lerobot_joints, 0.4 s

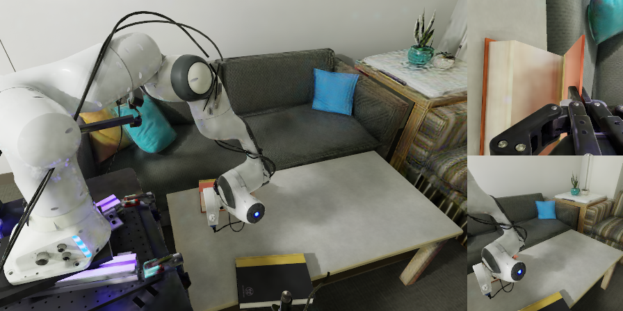R joints 24 81 -17 -95 107 103 -74, 449 242 105, -4 88 -47, 13 47 87, 4. Camera 124 -558 971, 36 69 -62, 89 -46 0
{"j1.pos": 24.1, "j2.pos": 80.8, "j3.pos": -17.3, "j4.pos": -95.2, "j5.pos": 107.1, "j6.pos": 102.9, "j7.pos": -74.4, "grip.pos": 5}

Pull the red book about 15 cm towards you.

{"j1.pos": 25.4, "j2.pos": 78.8, "j3.pos": -16.6, "j4.pos": -102.9, "j5.pos": 106.7, "j6.pos": 101.9, "j7.pos": -80.5, "grip.pos": 0}
